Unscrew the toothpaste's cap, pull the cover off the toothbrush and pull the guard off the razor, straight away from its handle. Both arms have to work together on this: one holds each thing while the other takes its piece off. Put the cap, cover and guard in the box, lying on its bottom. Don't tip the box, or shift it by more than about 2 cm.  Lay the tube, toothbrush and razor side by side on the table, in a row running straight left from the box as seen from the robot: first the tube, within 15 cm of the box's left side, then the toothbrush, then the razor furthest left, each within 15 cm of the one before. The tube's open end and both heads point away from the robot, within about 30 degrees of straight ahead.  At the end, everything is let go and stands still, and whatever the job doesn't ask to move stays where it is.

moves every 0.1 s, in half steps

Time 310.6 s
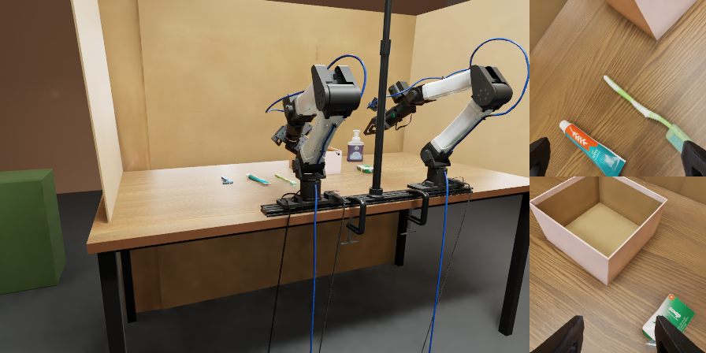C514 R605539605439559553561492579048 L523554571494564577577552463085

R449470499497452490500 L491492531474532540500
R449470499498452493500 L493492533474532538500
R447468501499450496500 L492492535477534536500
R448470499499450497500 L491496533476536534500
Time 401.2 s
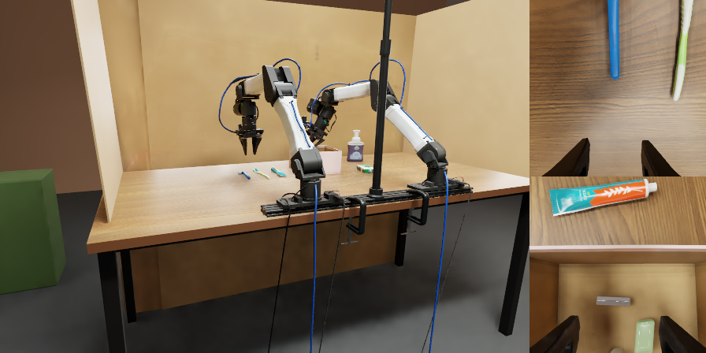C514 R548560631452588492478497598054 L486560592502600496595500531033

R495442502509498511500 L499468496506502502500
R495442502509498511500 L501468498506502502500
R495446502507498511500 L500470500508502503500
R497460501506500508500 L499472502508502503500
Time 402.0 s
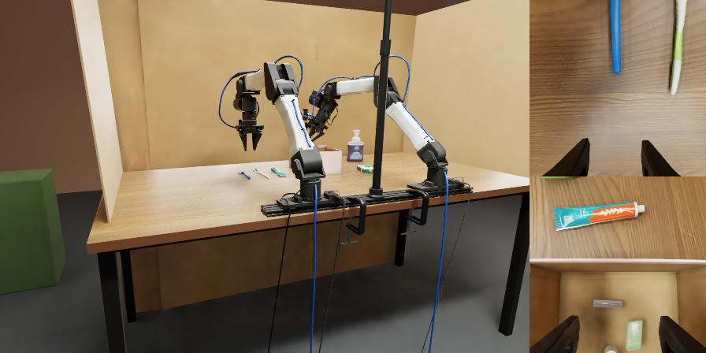C514 R547551632447585496478492597054 L486555592500600499595500530033

R502510501
R502510501
R502510501
R501510498
R501510498
R501510498
R501508498
R501508498
R501508498
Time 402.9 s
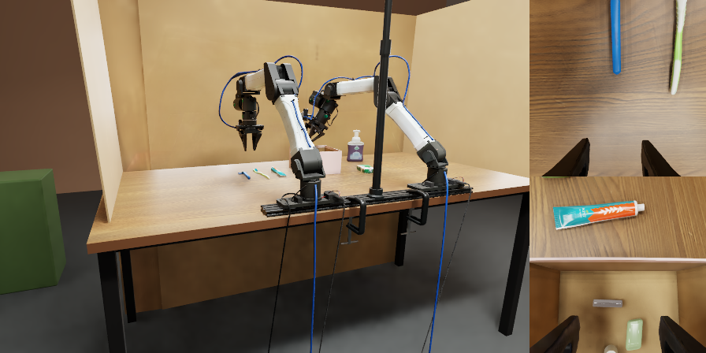C514 R547552632448585495478492597054 L486555592500600499595500530033

R500506500
hold
hold
hold
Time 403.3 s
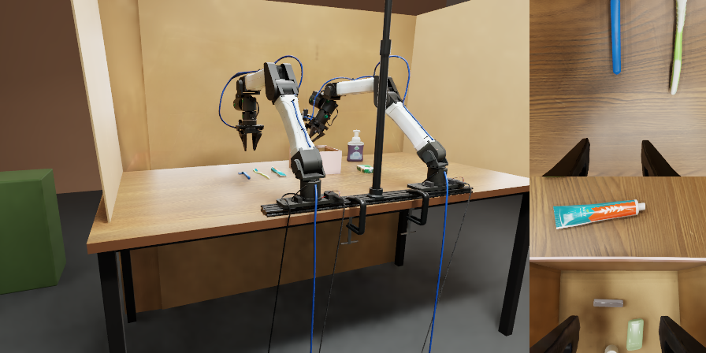C514 R547552632448585495478492597054 L486555592500600499595500530033

hold
hold
hold
hold
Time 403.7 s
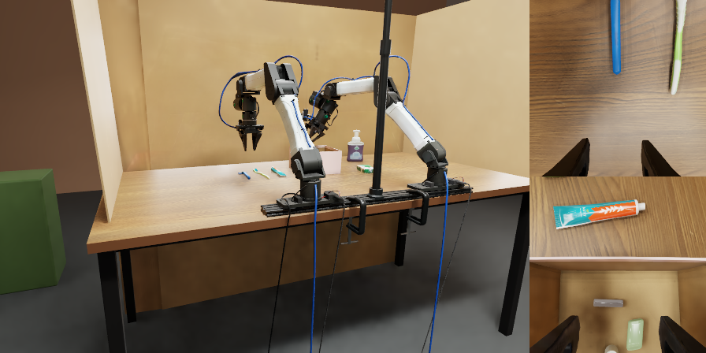C514 R547552632448585495478492597054 L486555592500600499595500530033

hold
hold
hold
hold
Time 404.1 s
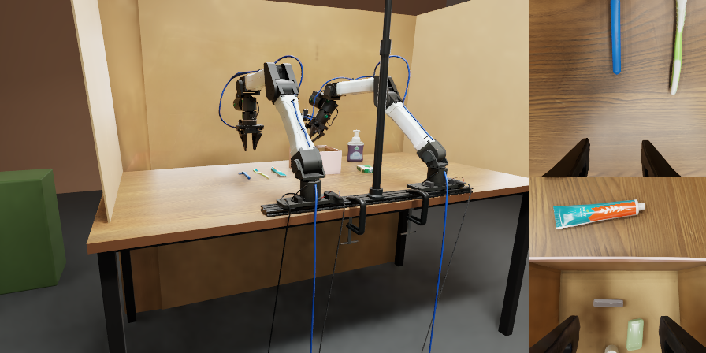C514 R547552632448585495478492597054 L486555592500600499595500530033

done
